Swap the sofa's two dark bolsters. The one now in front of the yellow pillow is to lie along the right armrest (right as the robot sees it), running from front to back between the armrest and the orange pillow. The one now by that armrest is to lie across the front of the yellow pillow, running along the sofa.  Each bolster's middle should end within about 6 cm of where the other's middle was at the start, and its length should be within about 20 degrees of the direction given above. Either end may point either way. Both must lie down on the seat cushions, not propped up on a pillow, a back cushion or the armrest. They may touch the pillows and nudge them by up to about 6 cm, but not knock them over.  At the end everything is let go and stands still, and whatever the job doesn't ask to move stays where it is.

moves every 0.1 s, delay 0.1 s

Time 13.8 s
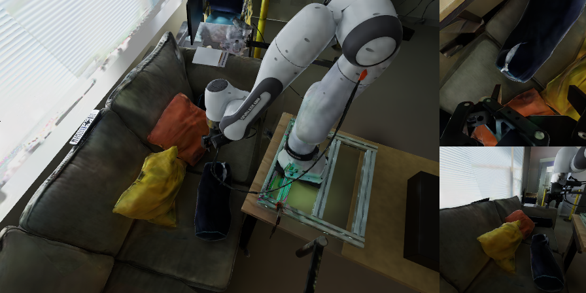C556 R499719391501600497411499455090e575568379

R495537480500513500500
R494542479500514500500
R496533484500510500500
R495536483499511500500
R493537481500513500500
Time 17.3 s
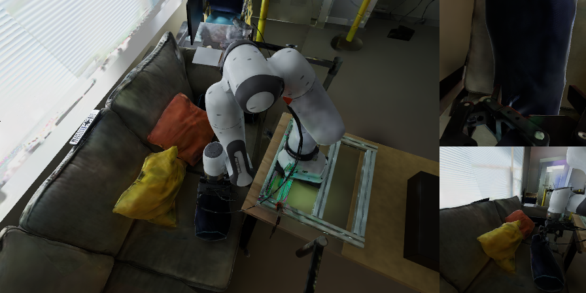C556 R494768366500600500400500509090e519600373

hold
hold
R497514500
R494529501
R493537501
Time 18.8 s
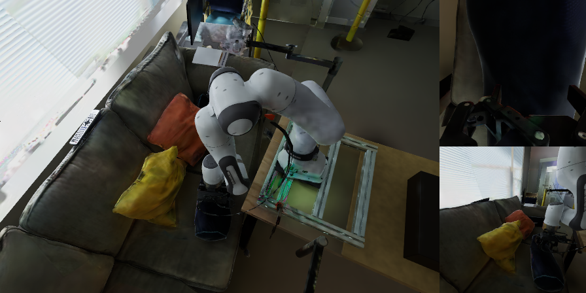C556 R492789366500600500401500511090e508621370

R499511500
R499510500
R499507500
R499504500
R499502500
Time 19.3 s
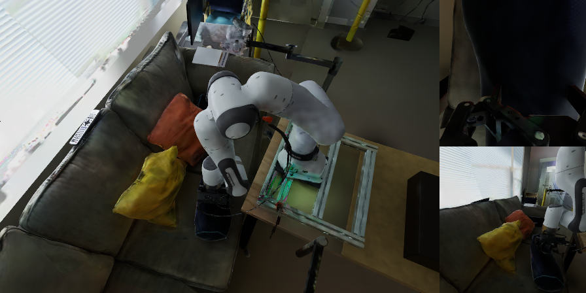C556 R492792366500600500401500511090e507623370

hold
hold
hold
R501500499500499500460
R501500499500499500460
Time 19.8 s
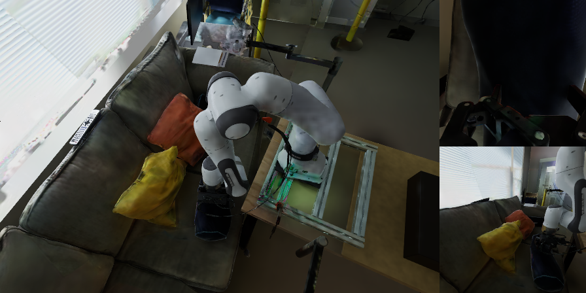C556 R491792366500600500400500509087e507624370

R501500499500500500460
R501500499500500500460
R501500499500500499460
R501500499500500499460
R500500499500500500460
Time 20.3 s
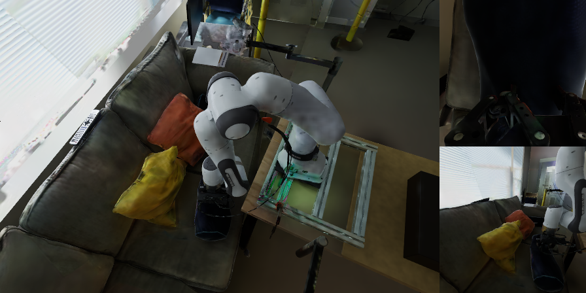C556 R492792366500600500400500508041e507624370

R497499499500500500460
R495500500500500500468
R495501500500500500474
R495501500500500500474
R495501500500500500474
R495501500
R495501500
R495501500
R495501500
R495501500
R495501500
R495501500
R495501500
R495501500
R495501500
R495501500
R495501500
R494492497
R494482495
R491464483
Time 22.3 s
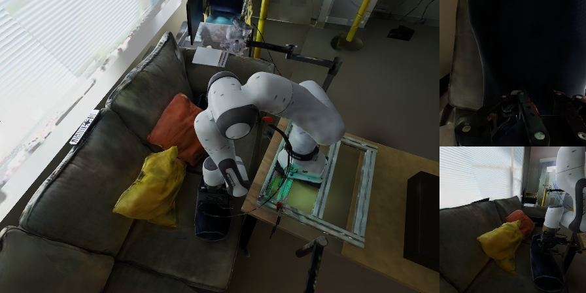C556 R493791366500600500400500508026e509622369

R488447471500498500490
R489444460500496499490
R492446455500494499490
R496452455500494498490
R498464456501494498490
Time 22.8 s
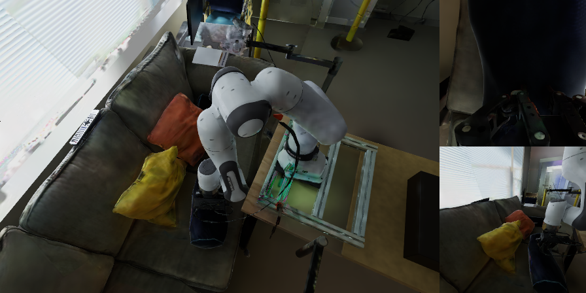C556 R486780352498600499400498502026e514614362

R498473457501495498490
R495480457501495498490
R494484470501497498490
R490486470501497499490
R487487469501495499490
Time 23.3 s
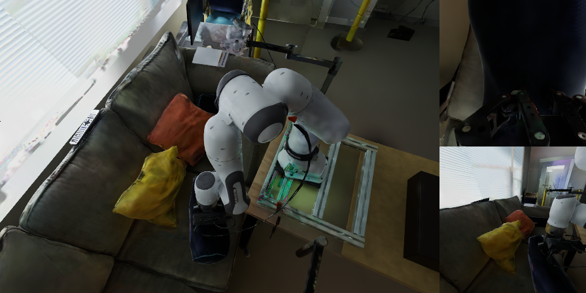C556 R486776336499600499400499492026e520609354

R484487463502494499490
R487488472502495499490
R485490470502493499490
R483492468502491499490
R480494464502489499490
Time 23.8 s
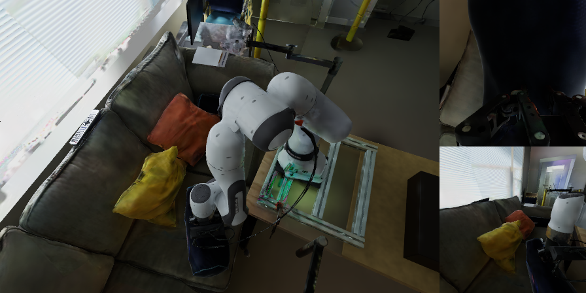C556 R482774323500600498401499483026e522610348

R482495474502491500490
R479497473502488500490
R477499473502485500490
R475499471503484499490
R472499467503482500490
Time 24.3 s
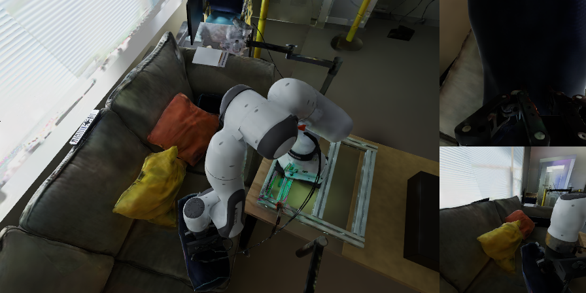C556 R477774310500600498405499468026e523613344

R470500463502479500490
R473500469502482500490
R472501469502481500490
R470502468502479500490
R474501476502483500490
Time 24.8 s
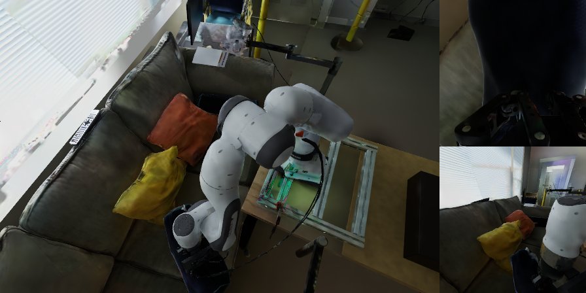C556 R470776296500600498416499446026e522619341

R472501474502482500490
R470502472502479500490
R474500479502483500490
R471505476502482500490
R468509475502481500490
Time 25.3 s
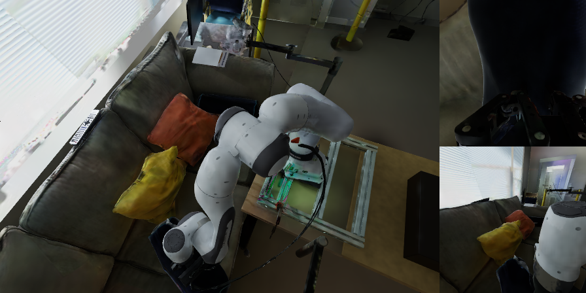C556 R463778286500600498430498429026e520627339

R471508481502484500490
R470515483502485500490
R471520487502486500490
R472522489502487500490
R473521491502489500490
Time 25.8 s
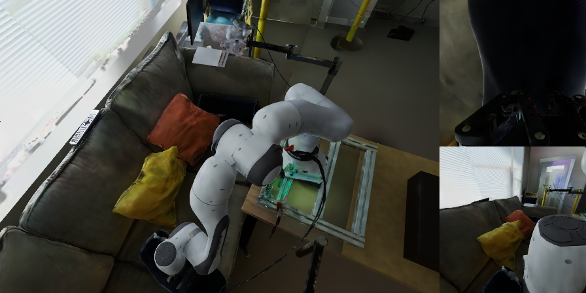C556 R457785278500600498445499416026e518638337

R478513495502493500490
R480510498502495500490
R482507500502496500490
R483505501502496500490
R485505502502497501490
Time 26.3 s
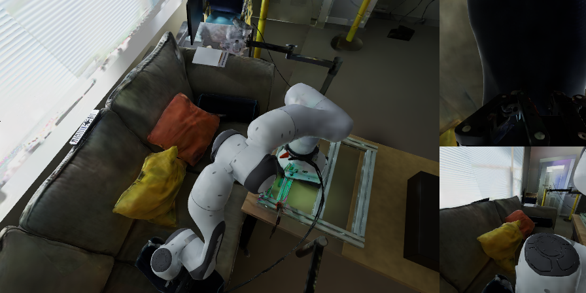C556 R453791276501600498452499412026e518648337

R486505503502497501490
R487506503502497501490
R487508504502497501490
R487510504
R488509505
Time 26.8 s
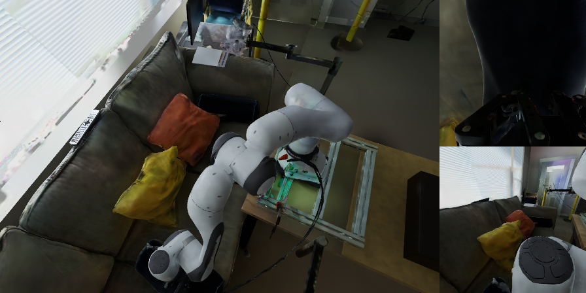C556 R452792275501600499454500411026e518651337

R489509505
R490508505
R490508505
R490508505
R490508505
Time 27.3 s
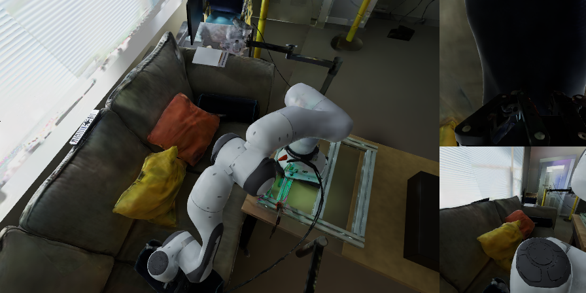C556 R452793275502600499454500411026e518653337

R490508506
R491508506
R491508506501499501524
R491508506501499501524
R491508506501499501524
R492508508501499501516
R494508510502500501508
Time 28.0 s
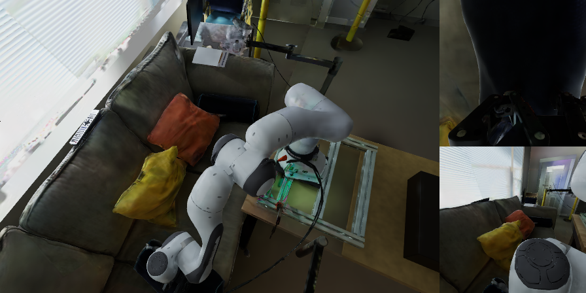C556 R450793274500600499455499411049e518654337

R497506509
R497505509
R498505509
R498504509
R498504509
R498504509
R498504509
R498504509
R498504509
R498504509
R498504509
R498504509
R498504509
R498504509
R498504509
R498494511502500500540
R499484512502500500540
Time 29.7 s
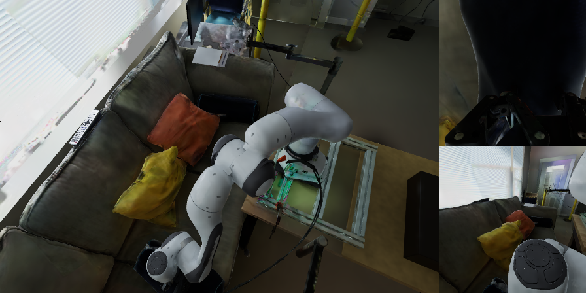C556 R450793274500600499455499411051e517653338

R500461518502499500538
R504439523502499500530
R510423535502498499520
R513432531502498499512
R521431541502498498500
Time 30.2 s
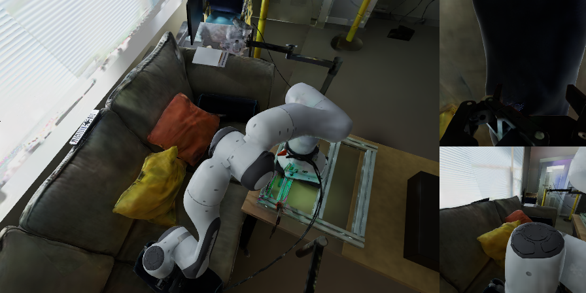C556 R447781279499600499456498410089e516643340

R526445547
R529454553
R530460557501498499500
R527468546
R527472547
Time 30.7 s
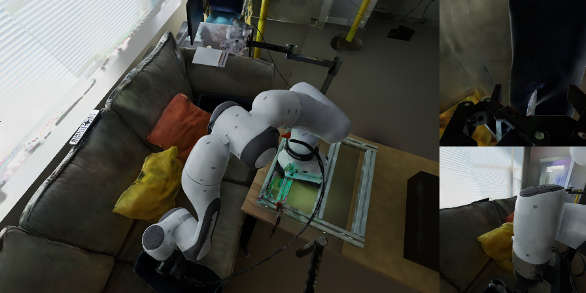C556 R451770293500600499458499409089e516625347

R527476548
R527478552501498500500
R523479544
R522479546
R522479547
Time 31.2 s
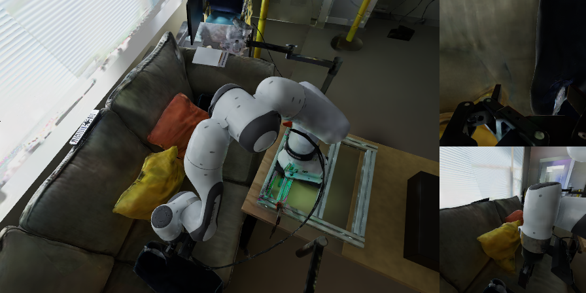C556 R456768306501600499459499409089e516616354

R523480552
R520480544
R520480547502499501500
R520480549
R522480553
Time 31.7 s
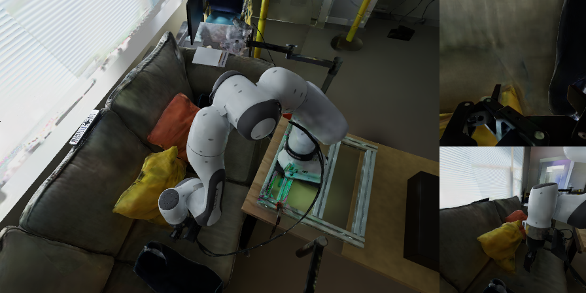C556 R460767320501600499460499408089e516611360

R520480545501499501500
R520480546
R520480548501499501500
R522480552
R519481544
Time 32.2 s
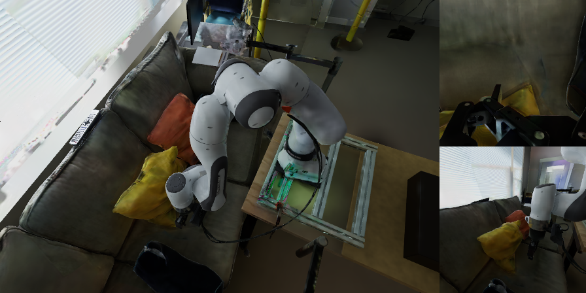C556 R465767335501600499461499408089e517606366

R520481545502499501500
R521480546
R522480551501498501500
R520481542
R520481545
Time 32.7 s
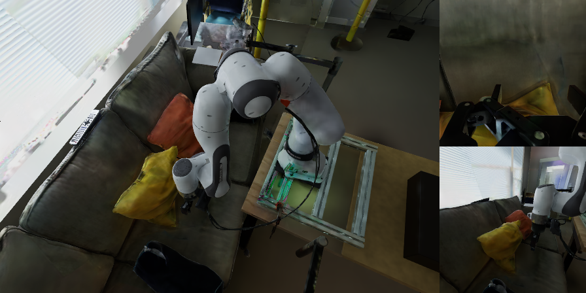C556 R469766350501600499463499407089e517603373

R520481546
R522481550
R519481541501499501500
R520481542
R521481544
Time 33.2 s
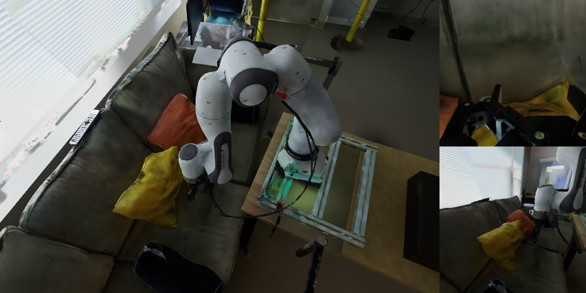C556 R473766364501600499464499407089e518601381

R522481548502499500500
R520482540
R520481541
R520481542
R522481547501499501500
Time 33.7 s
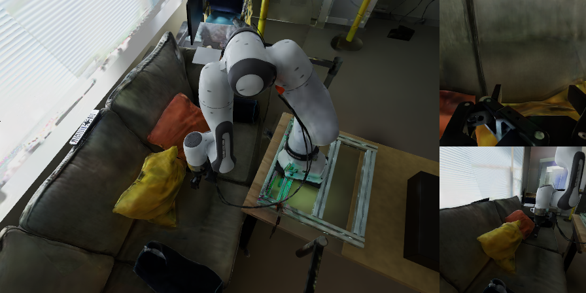C556 R477765378501600499465500406089e519599388

R519482539
R520482541
R521482542
R522482546501499501500
R520482537
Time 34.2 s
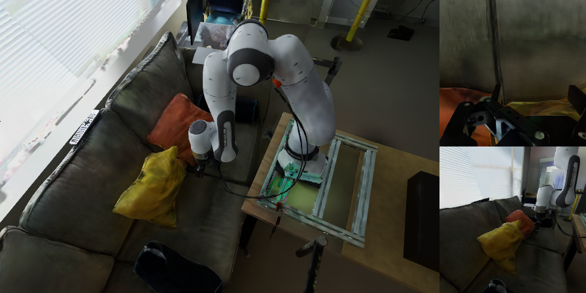C556 R481764393501600499466500406089e521598396

R520482538
R521482539
R522482544501499501500
R519482536
R520483538
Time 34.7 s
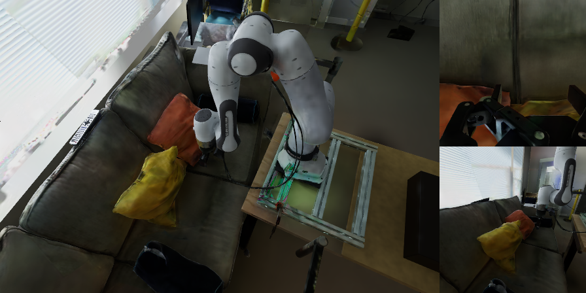C556 R485764408501600499468500405089e524597405

R520483539
R522483543500499501500
R519483534
R520483535
R519483535
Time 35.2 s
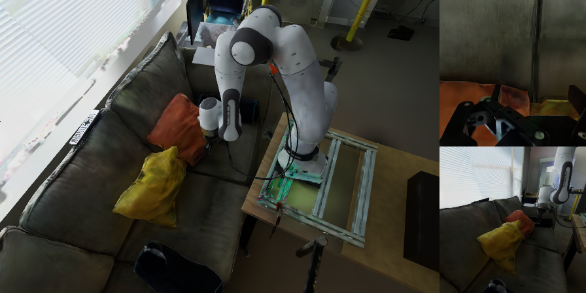C556 R490763423500600499469499405089e529596415

R519482539501499500500
R516483531
R517483534
R517484536
R519484542501499499500
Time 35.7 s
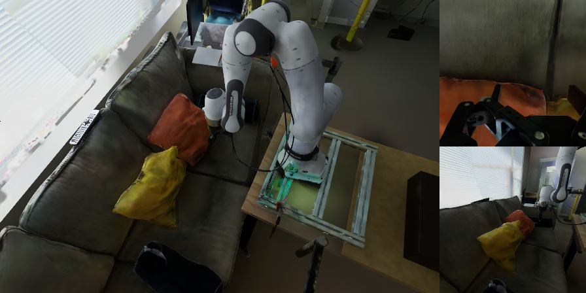C556 R494762436499600499470499405089e534596423

R517485534
R518486536
R518486536501499498500
R518487541
R515488533
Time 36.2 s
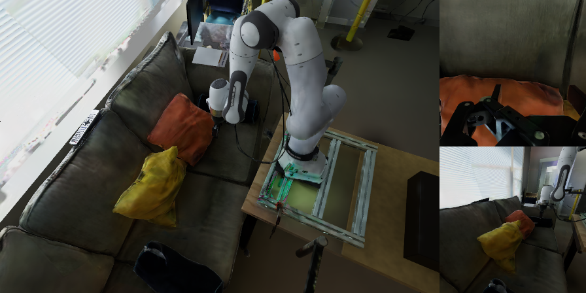C556 R499761451498600499471499404089e541596430

R516489534500499498500
R517490535
R518491540500498498500
R516492532
R516494534
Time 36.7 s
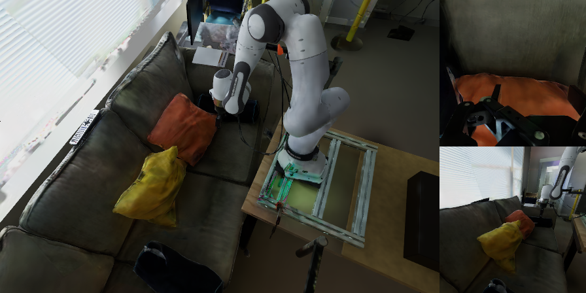C556 R503759466498600500473500404089e548596436

R515495534
R515495540
R513496532
R513497534499500498500
R512498535
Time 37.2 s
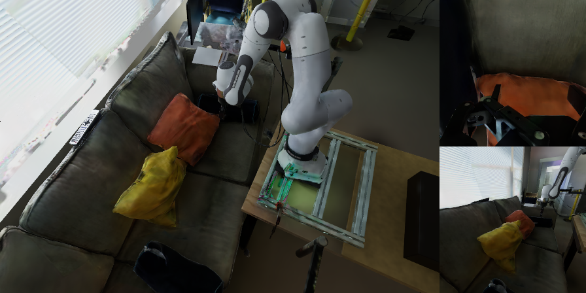C556 R507758480499600501474501403089e554598442

R511498540
R509498531
R508500533
R508501535498500499500
R508502540
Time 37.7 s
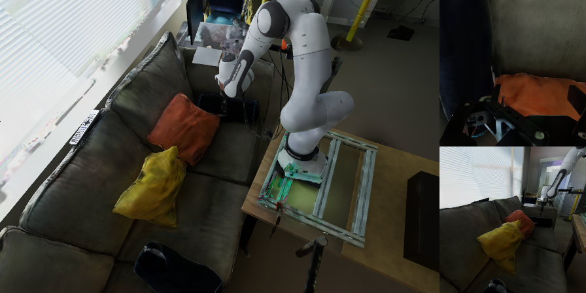C556 R510759494499600501475501403089e558602447

R507501532
R506503534
R504504536
R503505541
R502503533
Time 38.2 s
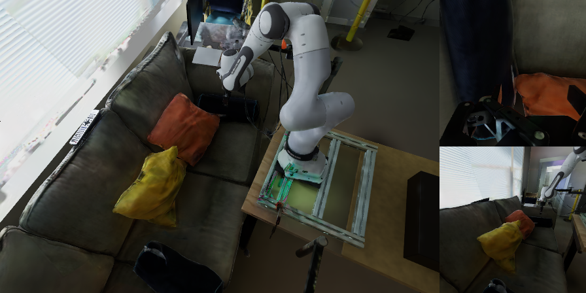C556 R512761508500600501476501403089e561608452

R501505534
R500506534
R500506534
R500505532
R500503523
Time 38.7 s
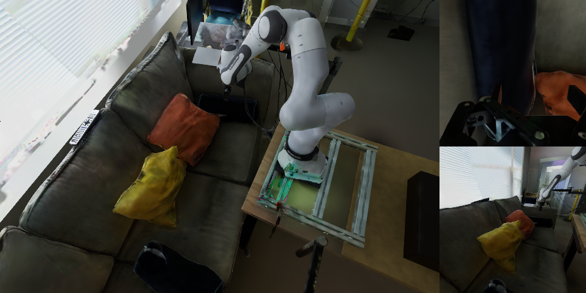C556 R513764522500600501476501403089e562615457

R499502518
R499500514
R499499513
R499498511
R499497510
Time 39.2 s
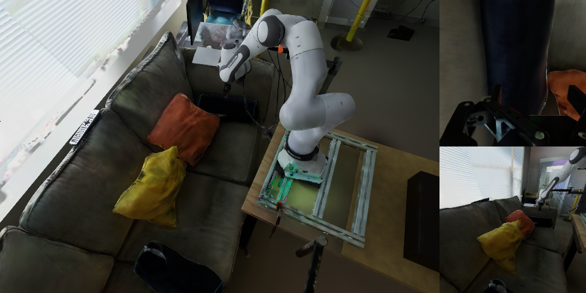C556 R512767528500600501476501403089e562621459

R500497509
R500497508
R500497508
R500496505
R500495502
